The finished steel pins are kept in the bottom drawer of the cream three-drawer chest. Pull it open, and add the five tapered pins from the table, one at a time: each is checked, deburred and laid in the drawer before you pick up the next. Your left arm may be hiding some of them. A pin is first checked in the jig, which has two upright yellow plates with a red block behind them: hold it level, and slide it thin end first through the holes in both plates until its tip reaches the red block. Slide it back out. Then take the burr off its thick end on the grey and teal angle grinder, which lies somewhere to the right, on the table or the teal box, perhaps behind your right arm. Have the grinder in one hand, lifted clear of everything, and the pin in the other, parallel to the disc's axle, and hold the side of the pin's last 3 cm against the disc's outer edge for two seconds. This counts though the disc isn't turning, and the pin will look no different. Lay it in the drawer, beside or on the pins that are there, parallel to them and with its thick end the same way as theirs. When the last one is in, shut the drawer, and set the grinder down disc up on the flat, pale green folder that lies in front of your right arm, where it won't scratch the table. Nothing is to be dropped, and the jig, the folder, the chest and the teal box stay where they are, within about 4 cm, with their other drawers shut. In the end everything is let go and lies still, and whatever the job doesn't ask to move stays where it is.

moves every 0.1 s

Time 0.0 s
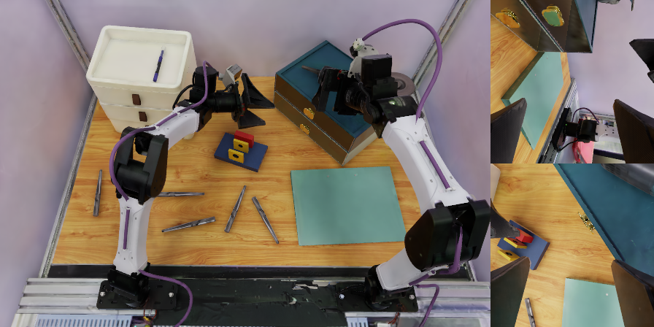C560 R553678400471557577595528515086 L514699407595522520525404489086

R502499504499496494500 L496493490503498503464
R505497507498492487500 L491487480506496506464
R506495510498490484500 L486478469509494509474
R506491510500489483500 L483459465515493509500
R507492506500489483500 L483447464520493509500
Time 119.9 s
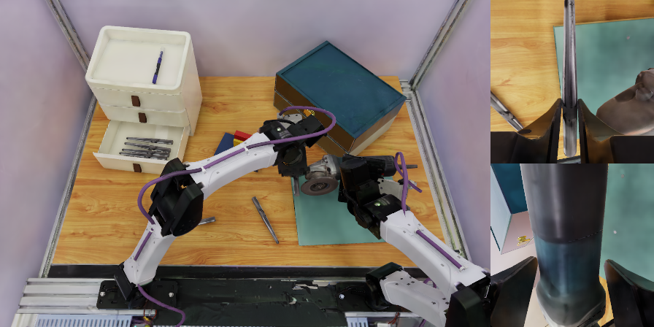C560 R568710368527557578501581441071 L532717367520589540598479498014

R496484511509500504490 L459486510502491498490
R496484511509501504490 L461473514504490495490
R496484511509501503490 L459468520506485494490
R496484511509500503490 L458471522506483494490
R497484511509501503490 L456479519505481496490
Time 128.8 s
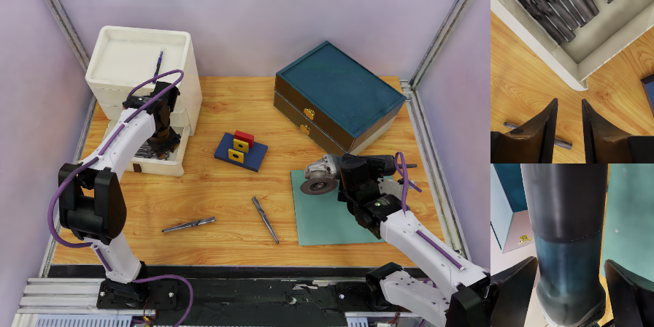C560 R568710368527557578500581441071 L442711381477592532578498563022

R496486511508500503490 L533480481494532499500
R496486511508500503490 L532482481494532499500
R496485511508500503490 L532483481494532499500
R496485511508500503490 L531483483495532498516
R496485511508500503490 L531484484496532498516
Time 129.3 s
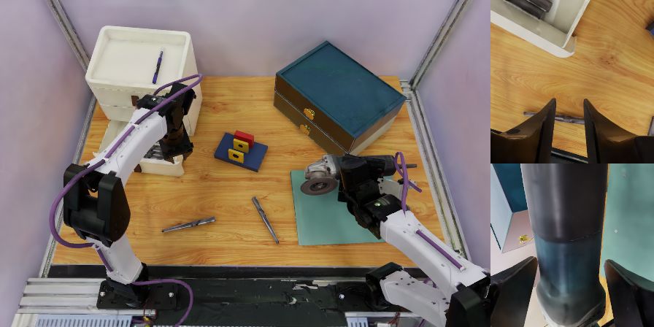C560 R568710368527557578501581441071 L451710376484594530593504536025

R496485511508500504490 L530487484497532497512
R496485511508500504490 L530488484497533497500
R496485511508500504490 L530489485497533497500
R495485511508500504490 L529490485498533496500
R495485511508500504490 L528492485498533496500
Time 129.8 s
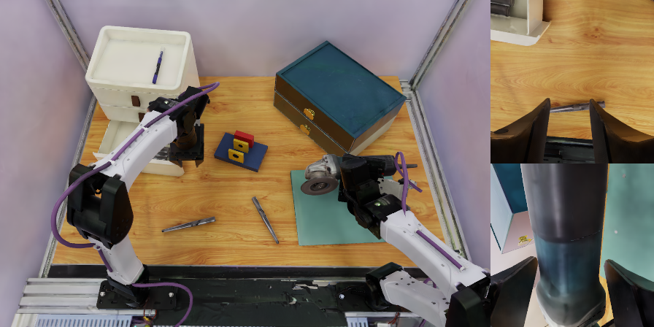C560 R568710368527557578501581441071 L460710372495596528600505499037

R495485511508500504490 L528493485499533495500
R495485511508500504490 L528496486499533495500
R495485511508500504490 L528498486500534494500
R495485511508500504490 L527500486500534494500
R495485511508500504490 L527501487500534493500
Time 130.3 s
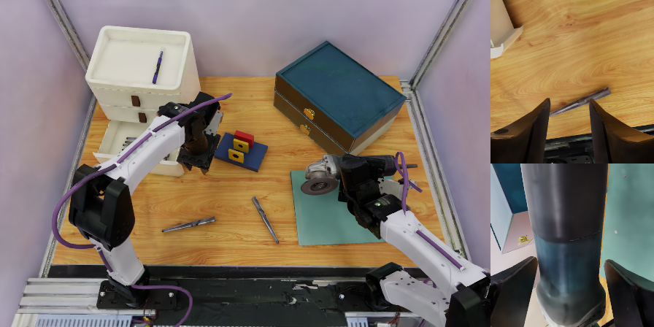C560 R568710368527557578501581441071 L466711368504597525595504469037

R495485511508500504490 L528500488501534493500
R494485511508500504490 L528500488501534492500
R494485510508500504490 L529500487501535492500
R494485511508500504490 L529501487501535492500
R494485510508500504490 L529500487501535492500
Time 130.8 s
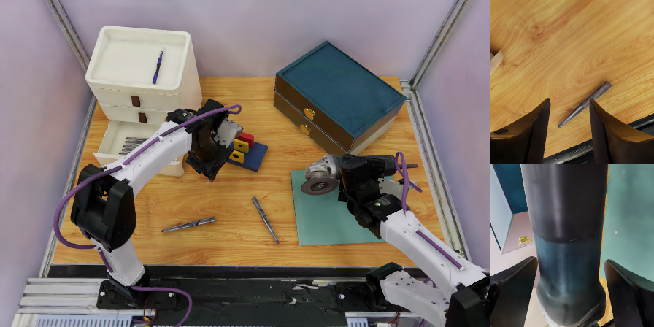C560 R569710368527557578501581441071 L473714365515597520576501436037

R495485511508500504490 L529501487501535492500
R495485511508500504490 L529503487500535492500
R495485511508500504490 L529504486499535492500
R494485510508500504490 L529506485499535493500
R494485510508500504490 L529509484498535493500
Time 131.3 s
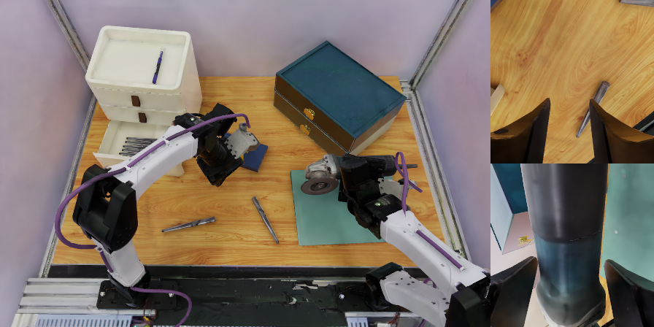C560 R569710368527557578500581441071 L480715363525596514549500413037

R495485511508500503490 L529512484497535494500
R496485511508500503490 L528513484496535494500
R496485511508500503490 L528512484496535494500
R496485510508500503490 L529509483497535493500
R495485510508500503490 L530506483497535492500
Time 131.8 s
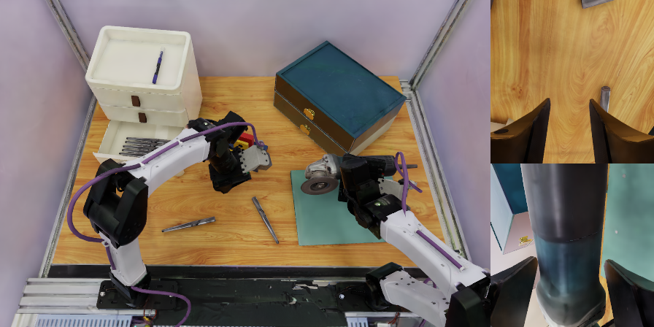C560 R569710368527557578500581441071 L486721360529596502516497401037

R495485510508500503490 L530504483497535492500
R496485511508500503490 L530504484496534492500
R496485511508500503490 L530503484496534492500
R496485511508500503490 L530502483496534492500
R496485510508500503490 L529502481496535492500
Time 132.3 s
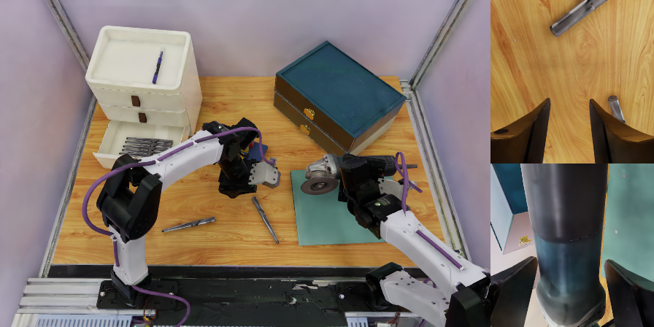C560 R569710368527557578500581441071 L493725357530595491480497402037

R496485510508500503490 L529502481496535493500
R496485511508500503490 L528502480495534493500
R496485511508500503490 L528502480495534493500
R496485510508500503490 L527502479494534493500
R496485510508500503490 L526502478494534493500
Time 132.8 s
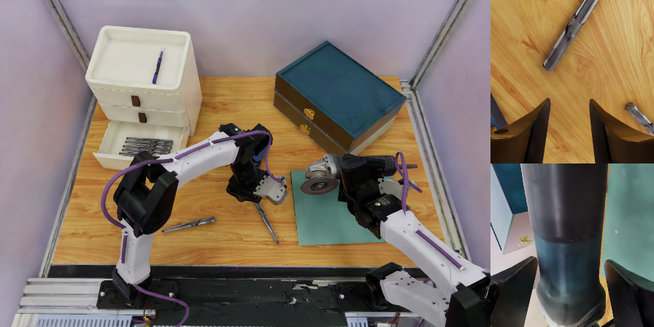C560 R569710368527557578500581441071 L501728355526595480446497416037

R496485511508500503490 L526502478494534494500
R496485510508500503490 L524502477493532494500
R496485510508500503490 L522501478493529494500
R496485510508500503490 L518500478493524495500
R496485510508500503490 L513497480493518495500
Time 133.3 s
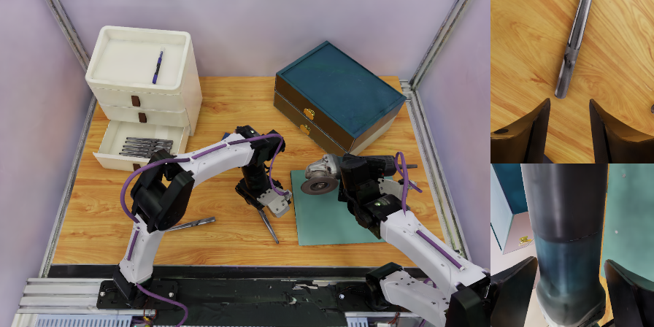C560 R569710368527557578500581441071 L506731353521594473424498435037

R496485511508500503490 L513496481493515495500
R496485510508500503490 L513496482493515495500
R496485510508500503490 L515498482492516496500
R495485510508500503490 L516499480492517496500
R496485510508500503490 L514499480492514496500
